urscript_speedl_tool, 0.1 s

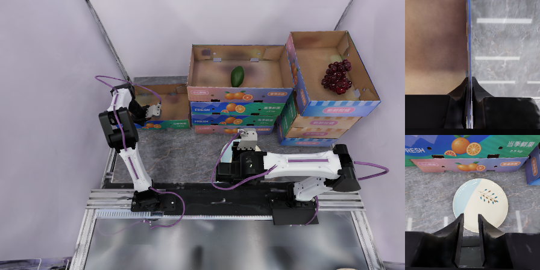R 116 737 334, 5 49 87, 100 0 -6, 24. L -356 891 579, 26 97 0, 0 0 -100, 3. Camera 955, -4 87 49, 100 5 0

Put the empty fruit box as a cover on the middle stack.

speedl(in_tool([0.000, 0.000, 0.000, 0.00, 0.00, 0.00]), a=5) # right
rq_move(183) # right
speedl(in_tool([0.017, -0.001, -0.061, 0.00, 0.00, 0.00]), a=5) # left
rq_move(255) # left
